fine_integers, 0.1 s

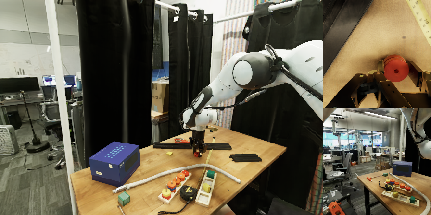R 609 -285 14, 0 0 -100, -97 25 0, 36. Camera 138 468 534, 69 -68 -25, -70 -71 -3
60907,-28464,1384,-19236,24795,10,3641

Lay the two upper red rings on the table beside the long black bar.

60907,-28464,1383,-19236,24795,10,7172
